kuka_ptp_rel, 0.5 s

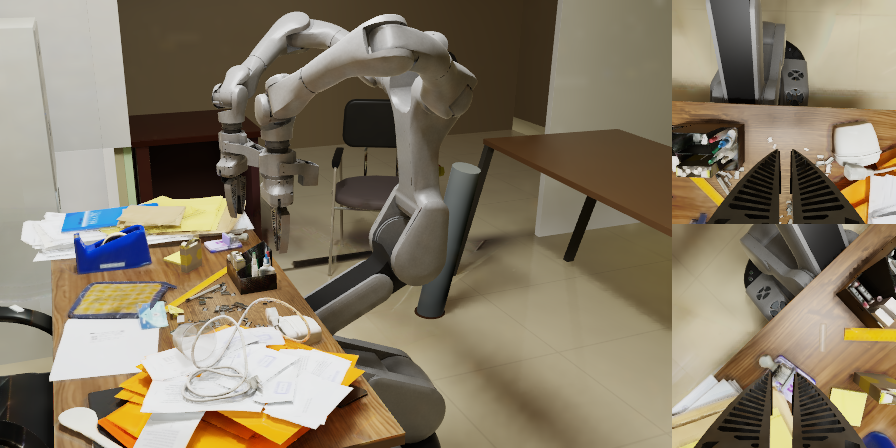R joints 45 -58 -148 -113 8 5 62, 186 -271 117, 0 -1 -100, 67 74 -1, 27. L joints -47 39 141 -113 -6 -28 -56, 159 147 161, 0 0 -100, -7 100 0, 13. Base. Camera 559 1747 818, -30 -89 -34, -95 32 0

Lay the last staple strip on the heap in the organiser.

END
